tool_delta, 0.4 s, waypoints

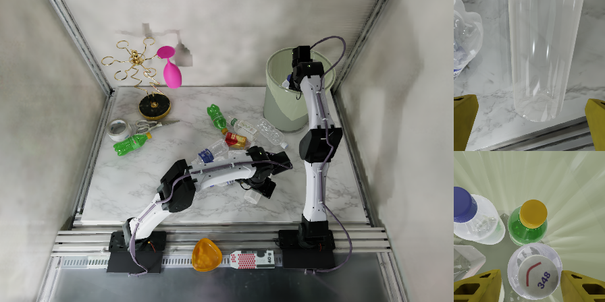R 324 759 740, 34 80 50, 90 -12 -42, 43. L 111 883 349, 3 99 10, 88 2 -48, 85. Camera 965, 1 87 50, 100 -1 0

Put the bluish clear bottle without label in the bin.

R514500495503506501501 L507509543496505502501
